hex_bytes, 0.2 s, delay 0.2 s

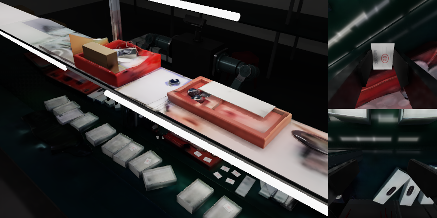R -376 1139 1768, -1 100 -4, -75 2 66, 80. L -28 1243 1494, -13 99 -3, -29 -1 96, 32. Camera 1302, 0 56 83, 100 0 0

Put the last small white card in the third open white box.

8008008008008008000008008217F380684C823A42
